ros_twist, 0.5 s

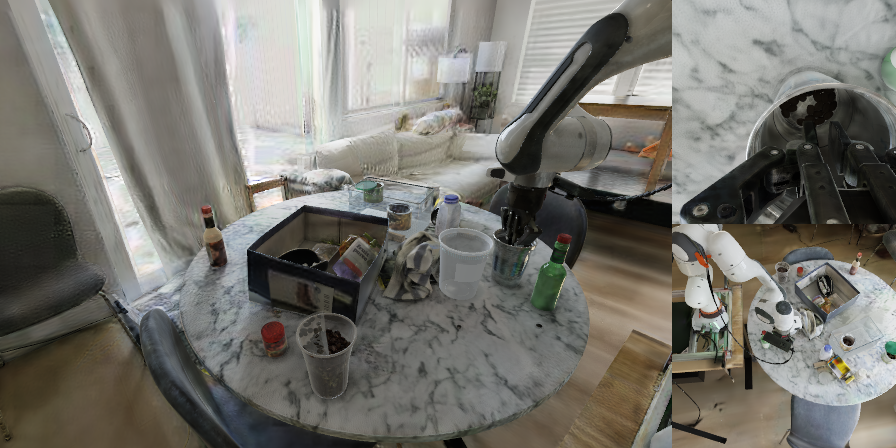R 392 -230 91, 0 0 -100, -81 59 0, 16. Camera 117 507 506, 71 -54 -45, -61 -79 -3

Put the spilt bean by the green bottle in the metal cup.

twist: {linear: {x: 0.000, y: 0.000, z: 0.014}, angular: {x: 0.00, y: 0.00, z: 0.00}}
gripper: {position: 0.016}
